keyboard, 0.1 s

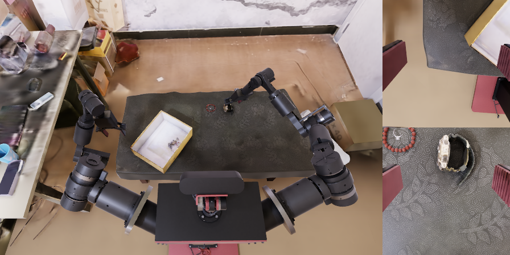R 234 1191 821, -17 94 31, 96 8 28, 83. L -433 1082 548, 2 100 2, 100 -2 5, 86. Camera 1327, -2 88 48, 100 2 0

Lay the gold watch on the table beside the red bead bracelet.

R> d6 r12 s19 q1 z2
